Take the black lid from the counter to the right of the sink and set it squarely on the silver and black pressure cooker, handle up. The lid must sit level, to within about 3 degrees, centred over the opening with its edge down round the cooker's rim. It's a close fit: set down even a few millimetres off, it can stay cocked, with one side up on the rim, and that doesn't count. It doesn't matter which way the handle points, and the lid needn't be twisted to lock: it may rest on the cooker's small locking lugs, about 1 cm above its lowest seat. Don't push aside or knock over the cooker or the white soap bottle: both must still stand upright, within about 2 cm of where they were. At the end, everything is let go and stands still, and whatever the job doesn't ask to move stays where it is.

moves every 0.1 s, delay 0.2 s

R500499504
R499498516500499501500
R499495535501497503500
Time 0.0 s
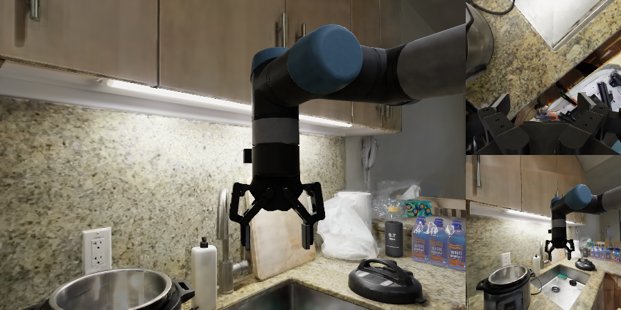C498 R517531368500600495600500506085

R500493560501496505500
R504491586502494506500
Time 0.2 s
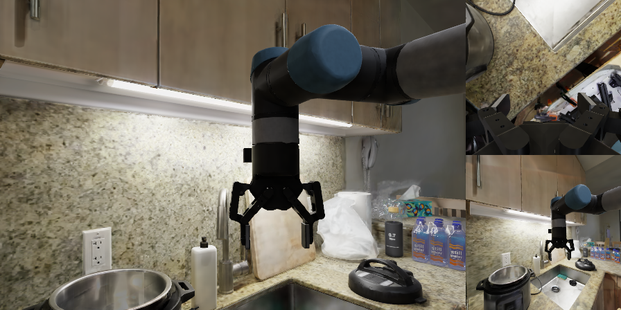C498 R517531370500600496600500506085

R511492612504492508500
R522494636505490509500
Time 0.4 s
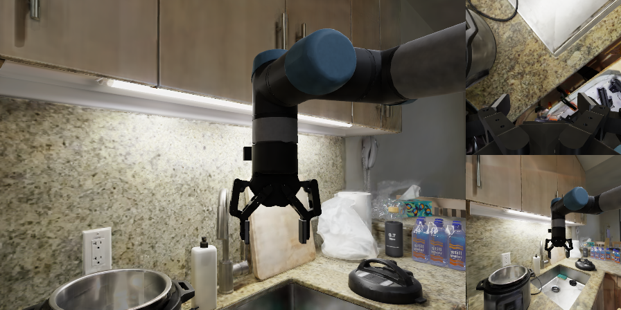C498 R517530377498600496600502508085

R521497611505492507500
R534500625506491507500
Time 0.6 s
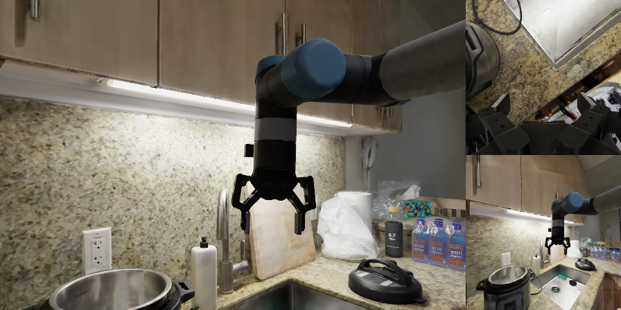C498 R518529391495600498599506511085

R550506639508490508500
R544506613507492506500
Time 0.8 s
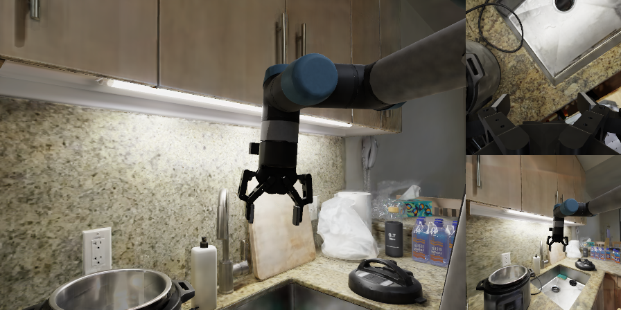C498 R521528406491600500598508515085

R564512629509491506500
R551511595506493504500
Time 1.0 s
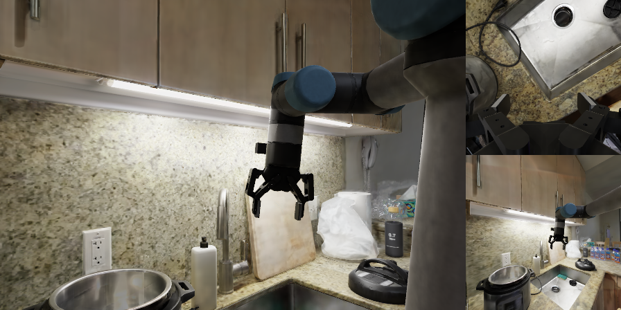C498 R526528422488599503597511520085

R573517613509492504500
R558515585506494503500
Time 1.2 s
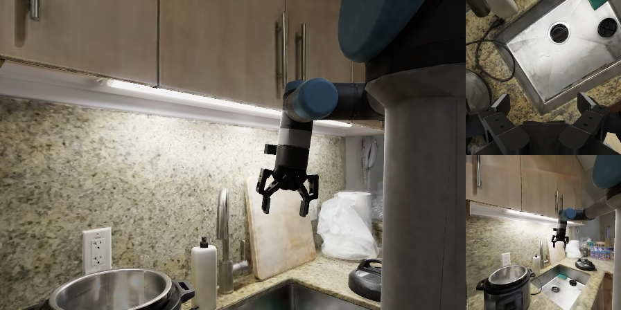C498 R533530435486599506596512523085

R583523604509492503500
R567519579507494503500
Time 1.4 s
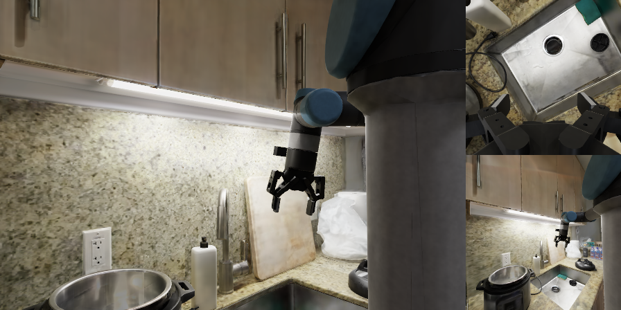C498 R541531447484598508596513527085

R593527595510492502500
R574523571508494502500
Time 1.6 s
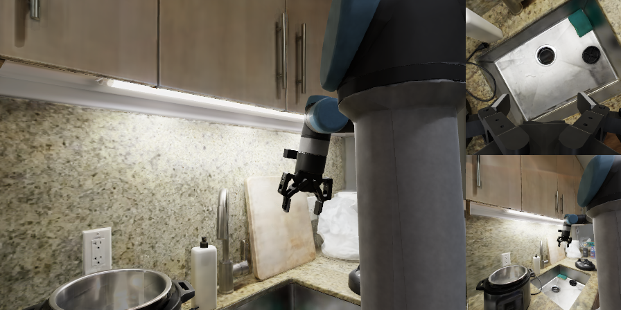C498 R549533458483598511595513530085

R600531583510492501500
R579526562507494501500
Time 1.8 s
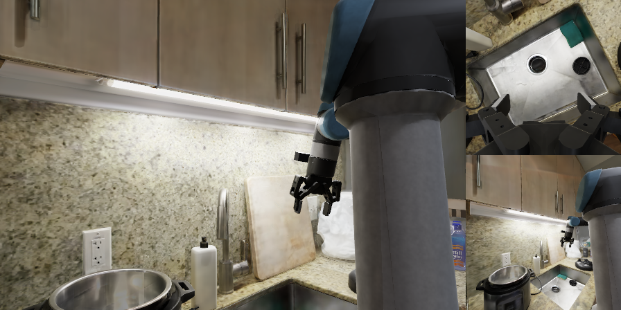C498 R559536468482597514594513533085

R604534571509493500500
R581528553507495500500
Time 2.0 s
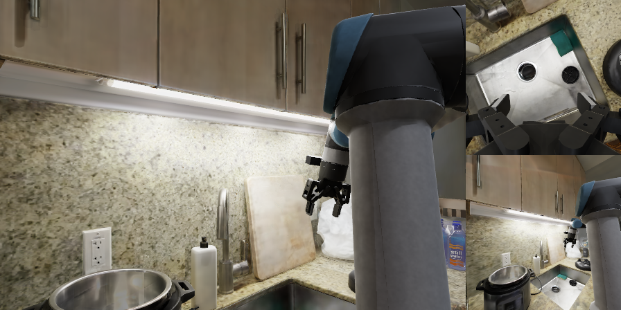C498 R570539477481597518592512536085

R602536558509493499500
R617542558511493498500
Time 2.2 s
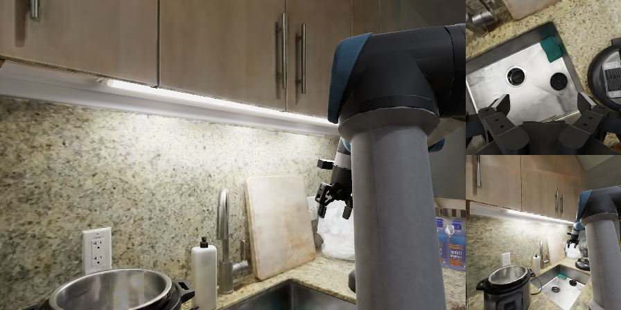C498 R581542484481596520591510539085

R597535545509494498500
R604539542509494498500
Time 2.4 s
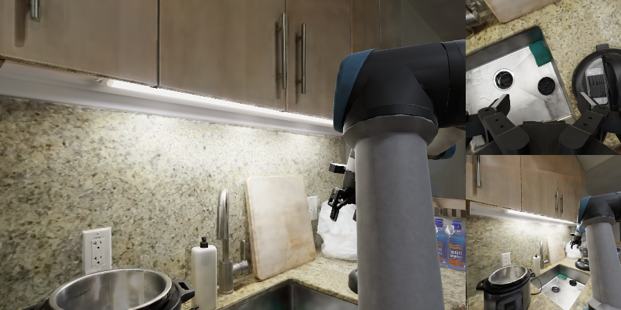C498 R592546491480595523590508542085

R600538535508494497500
R593537529507495497500
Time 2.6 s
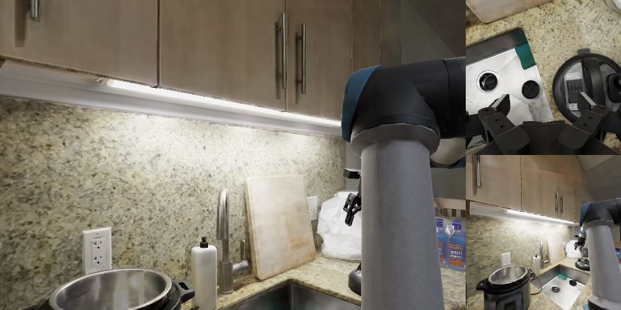C498 R605550497481594527589505545085

R575531522506496498500
R552522514504497499500
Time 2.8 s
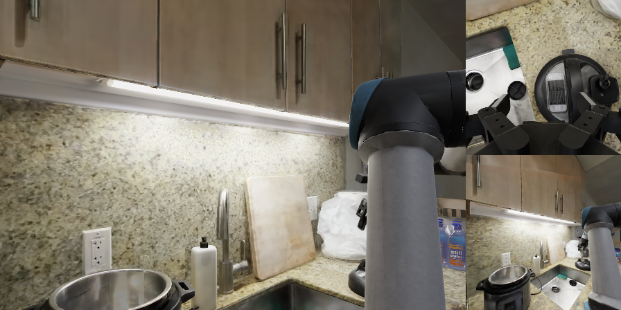C498 R617555501481594530588503547085

R531514507
R517509503
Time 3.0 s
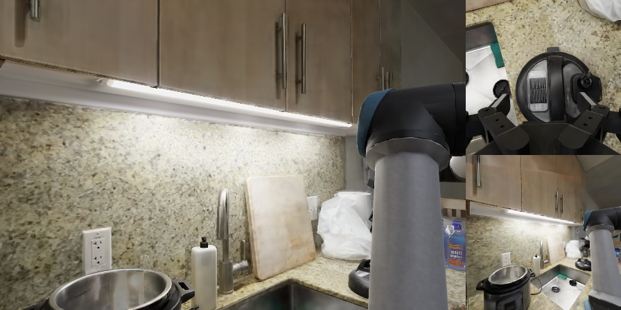C498 R627558503482593532587500548085

R508506501
R504505500
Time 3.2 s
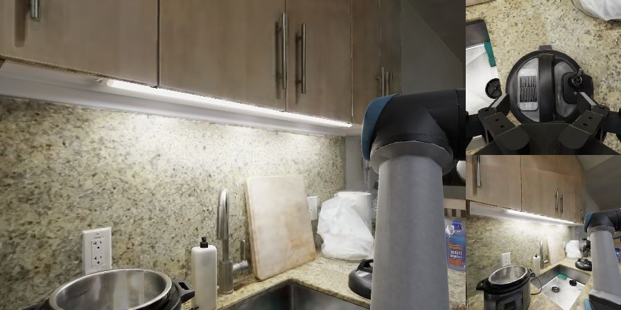C498 R629559504482593533587500549085

R502504500
R501503500
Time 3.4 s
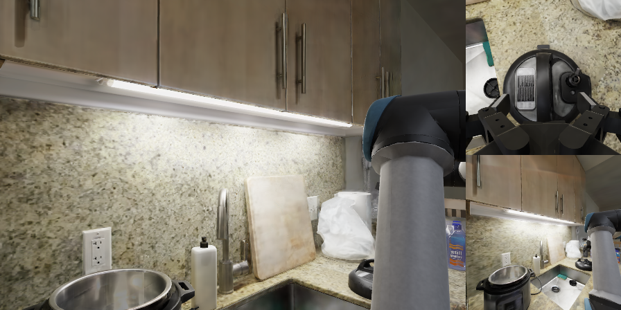C498 R629559504482593533587500549085

R501502500
hold
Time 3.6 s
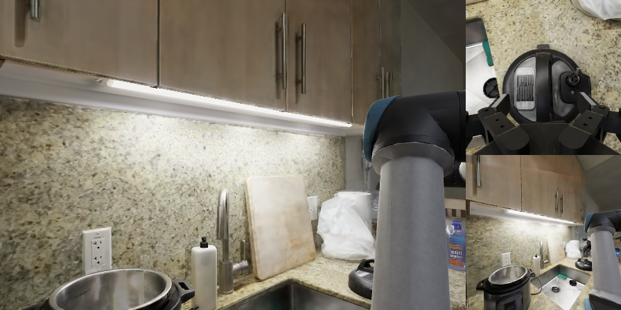C498 R630560504481593533587500549085

hold
hold
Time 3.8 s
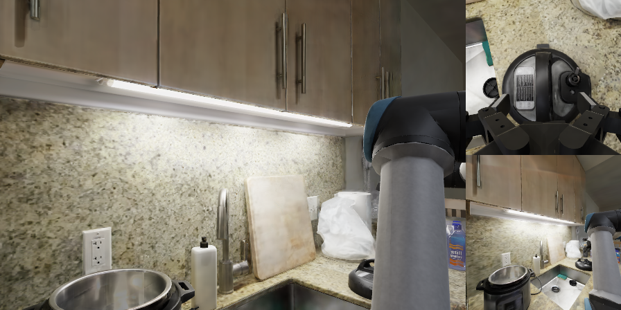C498 R630560504481593533587500549085

hold
R498505502500500500473
R497511504500500500473
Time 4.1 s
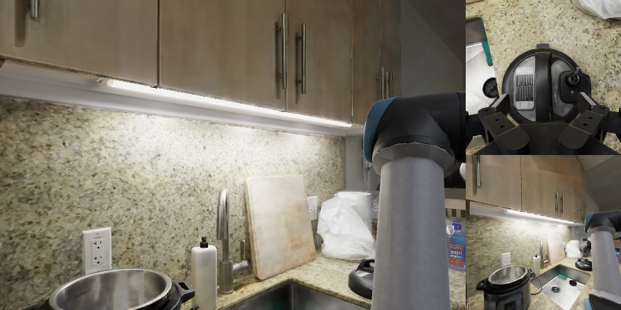C498 R630560504481593533587500549085

R496515505500500500473
R495520506
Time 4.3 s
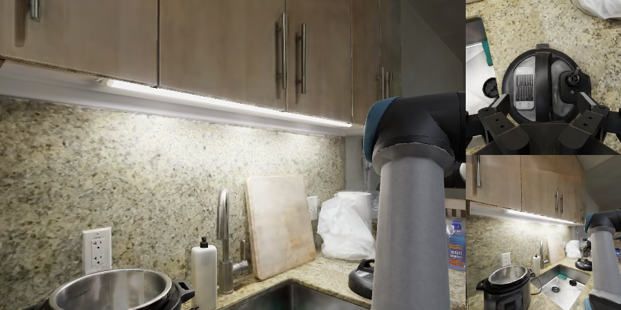C498 R630561504481593533587500549085

R494523506500500500487
R494525506
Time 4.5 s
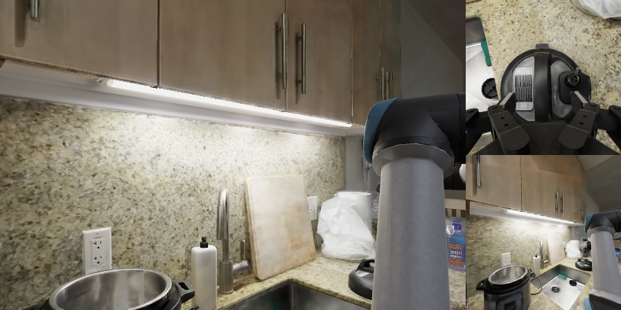C498 R630563505481593533587500549058

R494520504
R494520504
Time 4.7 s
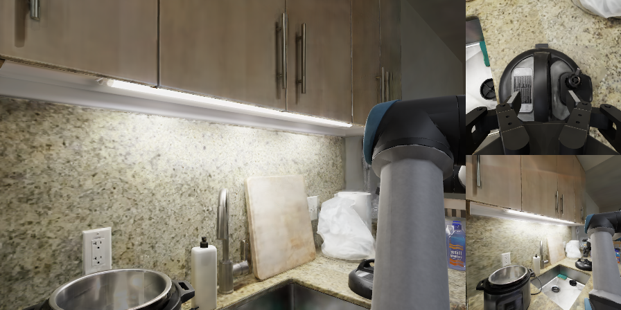C498 R630565506481593533587500549058

R494521504
R494522504
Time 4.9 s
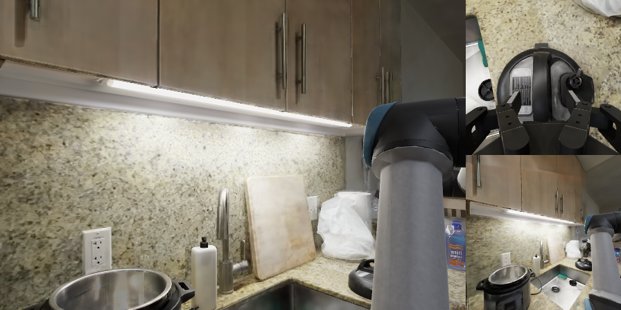C498 R629567506482593533587500549058

R495520503
R495520503
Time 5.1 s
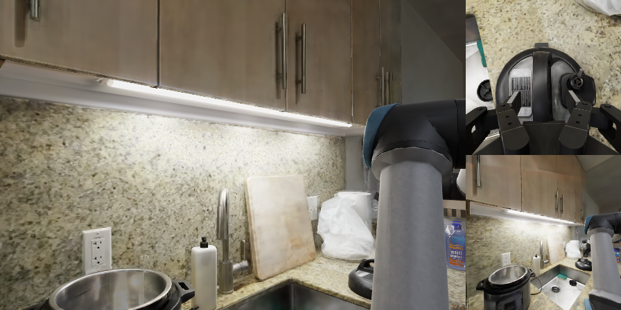C498 R629569507482593533587500549058

R495519502
R495518502
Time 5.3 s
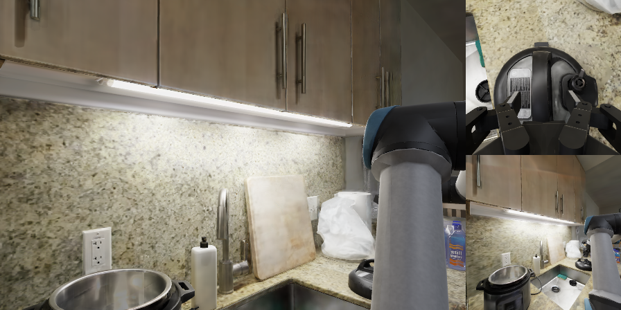C498 R629571507482593533587500549058

R495518502
R495517502
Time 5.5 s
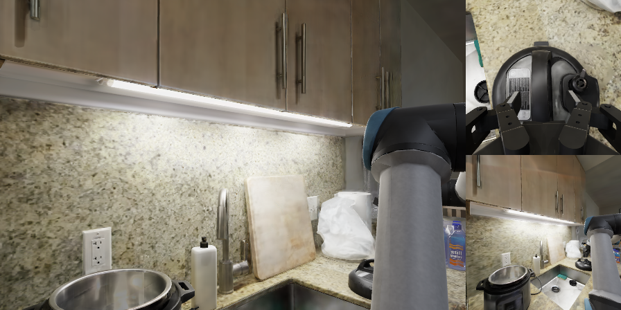C498 R629573508482593533587500549058

R496515501
R496513501
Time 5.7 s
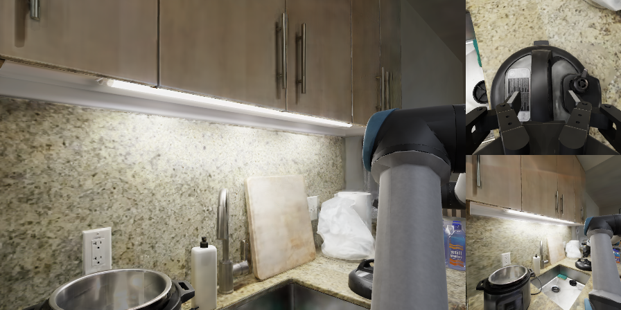C498 R628575508482593533587500549058

R496512500
R496511500
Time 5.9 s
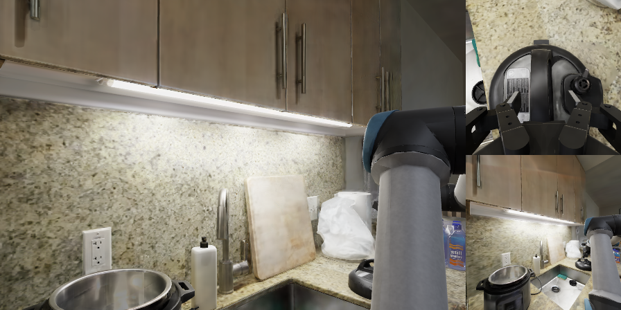C498 R628576508482593533587500549058

R496511500
R496510500
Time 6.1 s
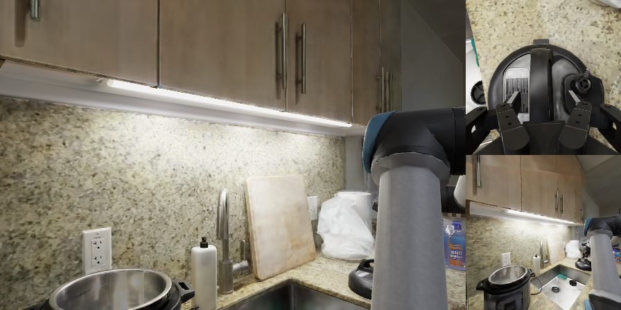C498 R628577508482593533587500549058

R496510500
R496509500
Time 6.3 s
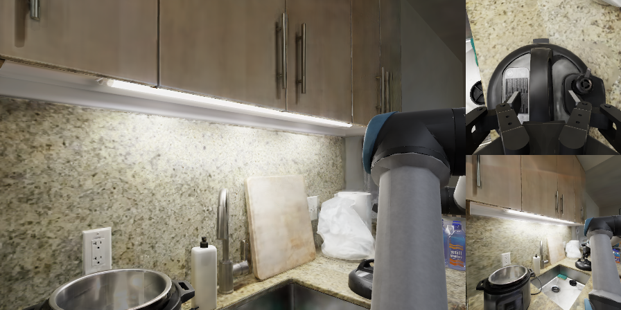C498 R628578508482593533587500549058

R496509500
R496508500
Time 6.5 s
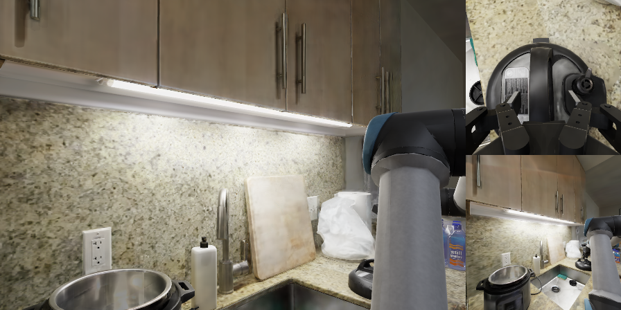C498 R628579509482593533587500549058

R496508500
R497507500
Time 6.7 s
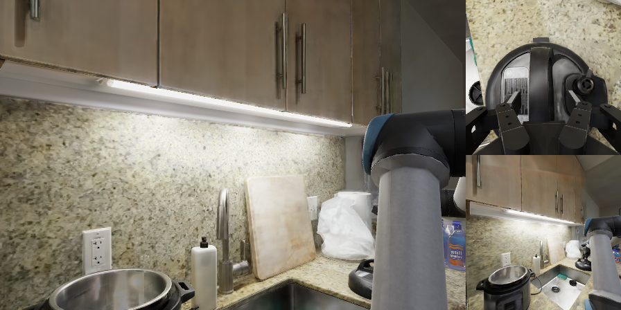C498 R628580509482593533587500549058

R497507500
R497507500
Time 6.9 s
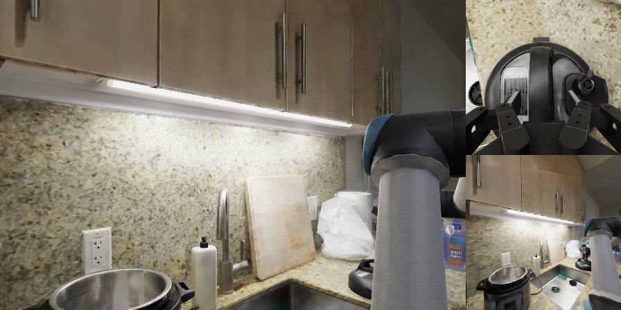C498 R628580509482593533587500549058

R496507500
R496507500
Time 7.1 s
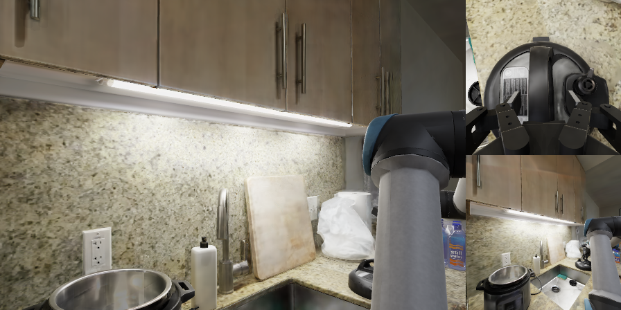C498 R628581509482593533587500549058

R496507499
R496507499
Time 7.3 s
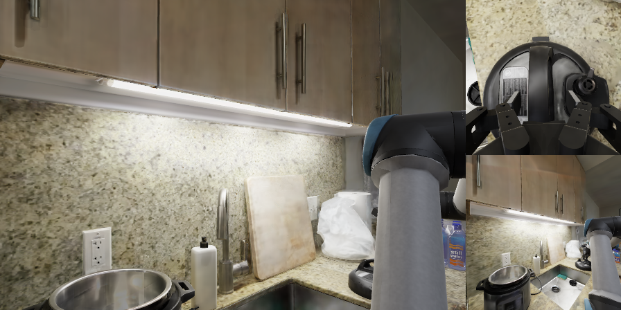C498 R628581509482593533587500549058

R496507499
R497506499
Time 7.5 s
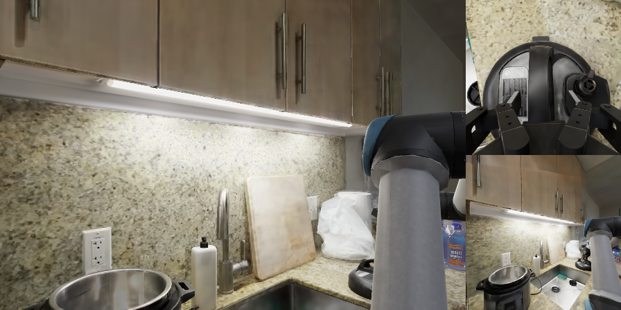C498 R628582509482593533587500549058

R497506500
R497505499
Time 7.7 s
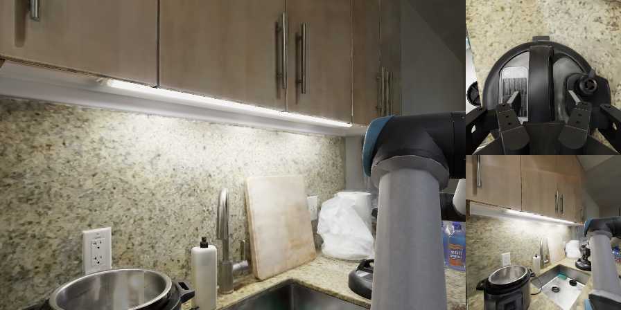C498 R628582509482593533587500549058

R497504499
R497503499
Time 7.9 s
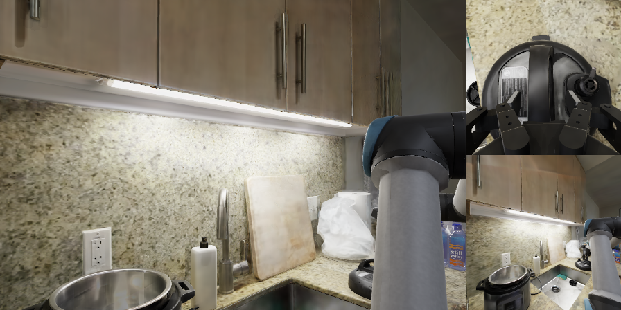C498 R628583509481593533587500549058

R497503499
R497502499
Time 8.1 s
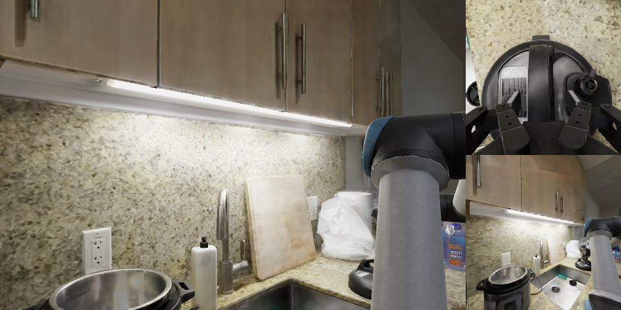C498 R628583509481593533587500549058

R497502500
R498501500
hold
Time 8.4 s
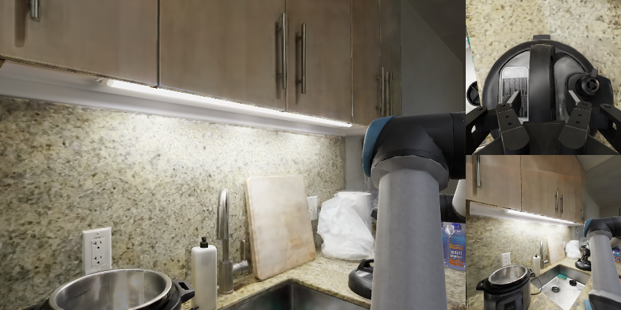C498 R627583509481593533587500549058

hold
hold
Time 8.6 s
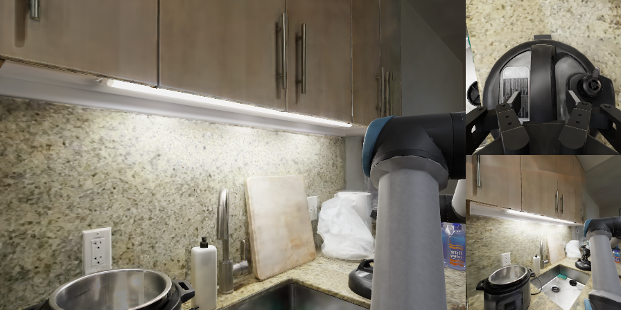C498 R627583509481593533587500549058

hold
R500499500500499500487
R499499501500499500487
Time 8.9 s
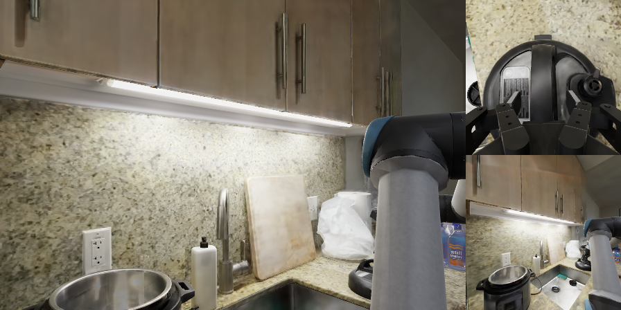C498 R627583509481593533587500549058

R498499501500499500487
R497499502
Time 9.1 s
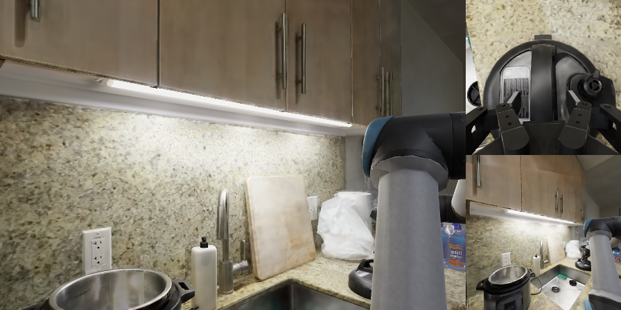C498 R627583509481593533587500549058

R498498502500499500460
R499498502500499500460
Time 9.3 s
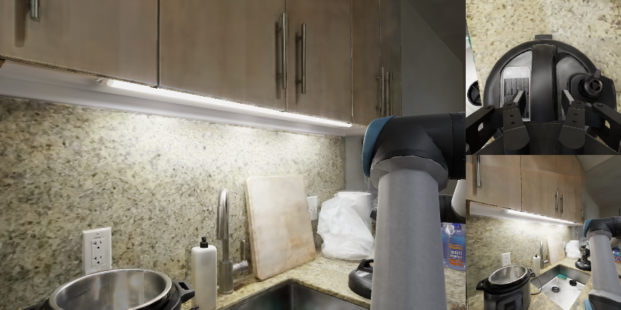C498 R626584509481593532587500550045

R499498502500499500460
R500498501500499500460
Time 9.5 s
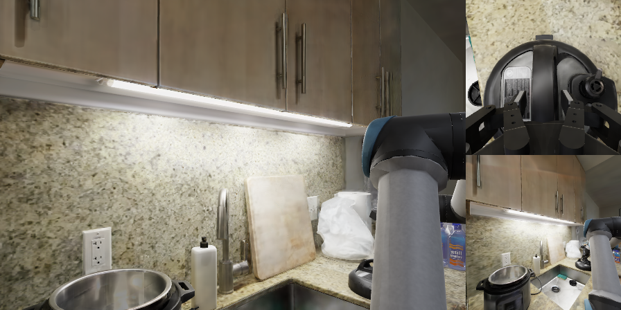C498 R626584509481593532587500550045

R500498501500499500469
R500498501500500500474
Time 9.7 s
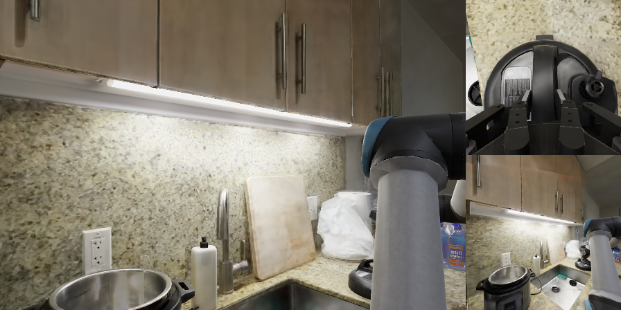C498 R626584509481593532587501550026

R500498501501500500474
R500498501501500500474
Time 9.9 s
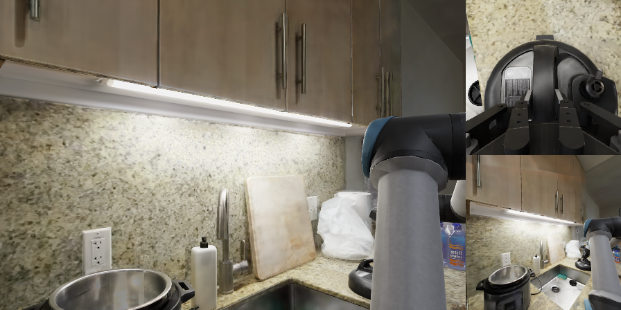C498 R626584509481593532586501550026

hold
hold
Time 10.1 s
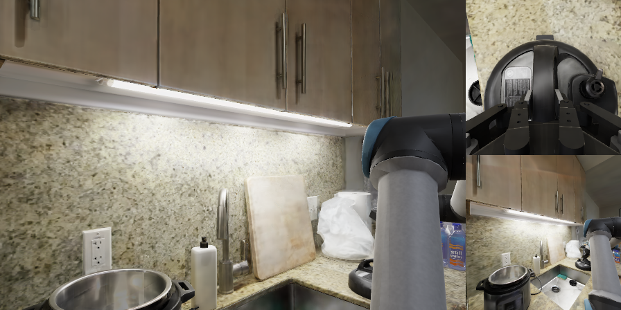C498 R626583509481593532586500551026

hold
hold
hold
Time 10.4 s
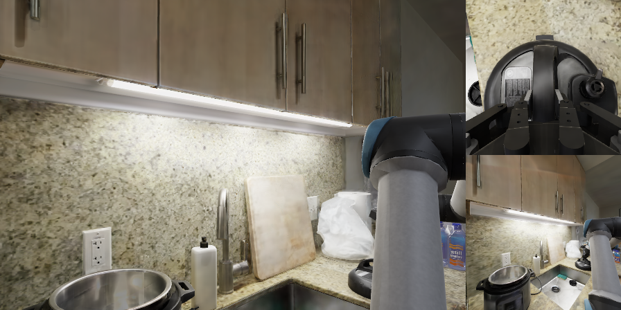C498 R626583509481593532586500551026

hold
hold
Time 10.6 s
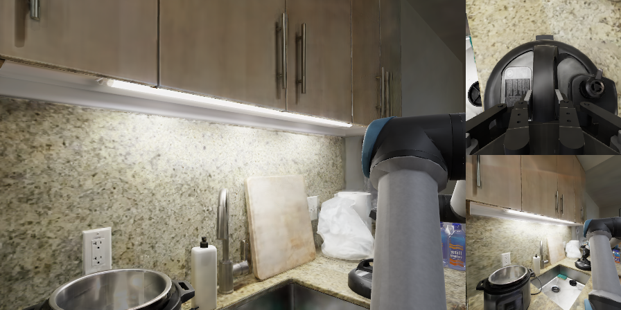C498 R626583509481593532586500551026

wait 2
R500493500
R500487500
R500471500
R501456500
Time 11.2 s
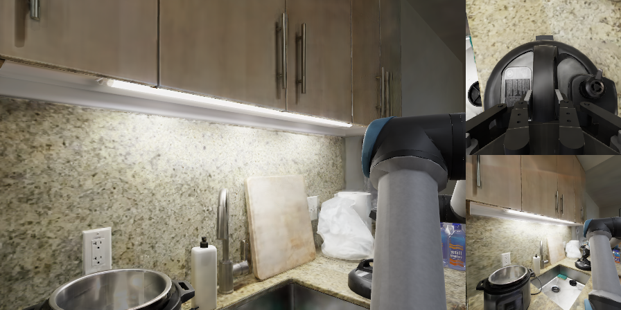C498 R626583509481593532586500551026

R498440498500499499490
R496428495500498499490
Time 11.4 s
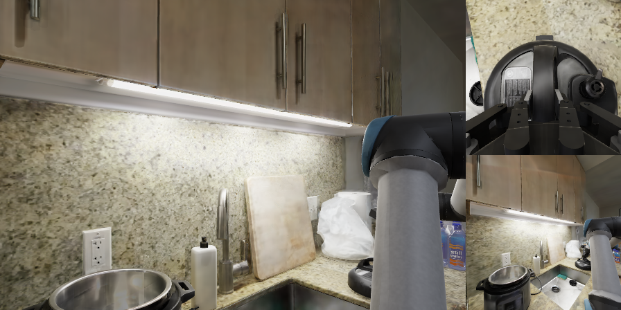C498 R626580509480593532586501551026

R488423485500497499490
R481421476500496499490
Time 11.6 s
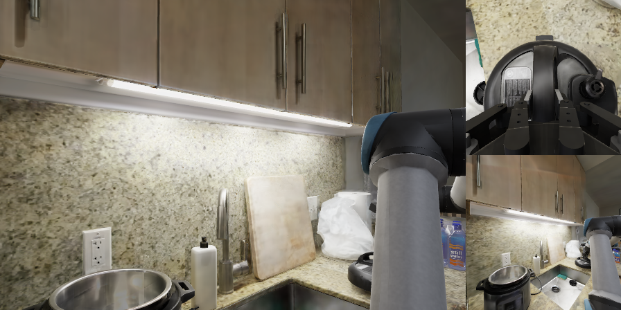C498 R626573509480593532586501551026

R471425464500495500490
R463430455501495500490
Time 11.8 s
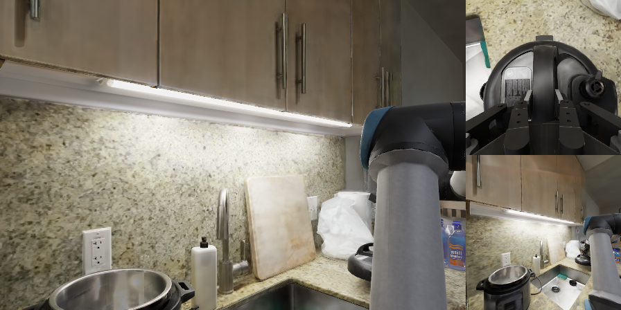C498 R624564507480593531586501552026

R469449462501496500490
R464454457500496500490
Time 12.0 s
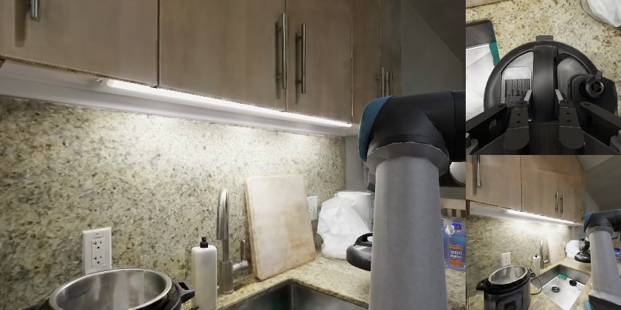C498 R621555503480593531585500553026

R461457453500496500490
R456455446500496500490
